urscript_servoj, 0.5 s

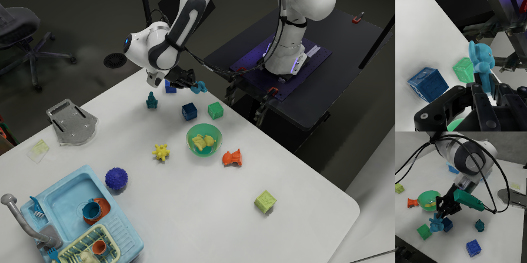R joints -16 37 -12 -108 11 101 -75, 396 -173 169, -56 38 -74, -46 60 65, 18. Camera 948 384 989, -40 -39 -83, -70 71 0
servoj([-0.2710, 0.6438, -0.2091, -1.8803, 0.1875, 1.7704, -1.3074])
rq_move(204)

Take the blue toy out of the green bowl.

servoj([-0.3274, 0.8805, -0.2082, -1.6614, 0.0999, 1.6503, -1.4003])
rq_move(255)
